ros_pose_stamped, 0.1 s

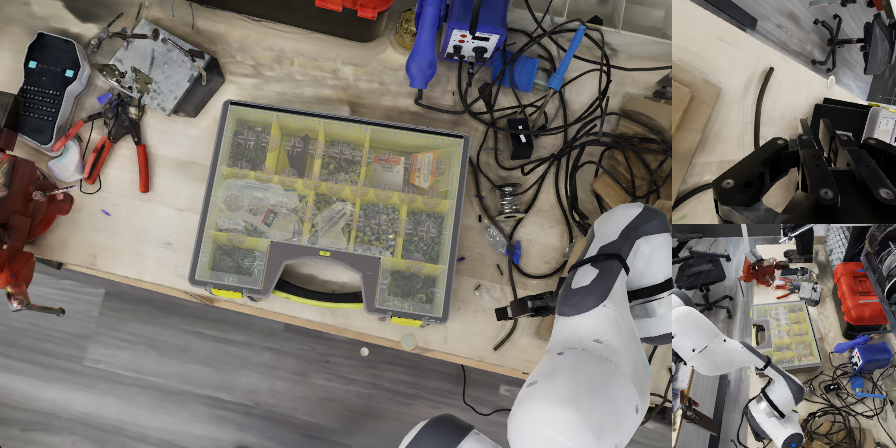R 518 -160 78, -28 64 -71, -25 67 70, 16. Camera 359 89 1247, 20 5 -98, 23 -97 0
pose: {position: {x: 0.5184, y: -0.1602, z: 0.0780}, orientation: {x: 0.172, y: -0.910, z: -0.368, w: 0.087}}
gripper: {position: 0.0164}

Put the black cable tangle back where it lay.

pose: {position: {x: 0.5360, y: -0.1608, z: 0.0616}, orientation: {x: 0.190, y: -0.868, z: -0.452, w: 0.077}}
gripper: {position: 0.0157}
